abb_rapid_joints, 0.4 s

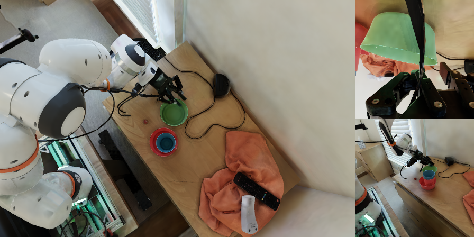R joints 32 35 -5 -118 -68 114 138, 546 55 59, 29 -83 -48, 89 42 -19, 32. Camera 408 -140 1065, 9 14 -99, 85 -53 0
MoveAbsJ [31.8,35.1,-4.5,-117.7,-67.6,113.5,138.3], vmax, fine, tool0;
g_MoveTo 32.0;

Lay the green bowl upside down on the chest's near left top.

MoveAbsJ [31.0,34.9,-4.5,-118.0,-68.1,115.6,138.2], vmax, fine, tool0;
g_MoveTo 0.4;
